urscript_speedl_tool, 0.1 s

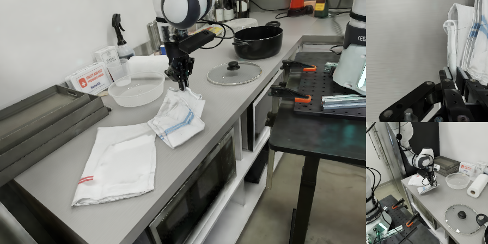R -59 363 775, 2 100 -1, -66 0 -75, 9. Camera 476, -10 55 83, 99 17 0

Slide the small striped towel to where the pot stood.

speedl(in_tool([-0.009, -0.174, 0.125, 0.02, -0.02, -0.01]), a=5)
rq_move(254)
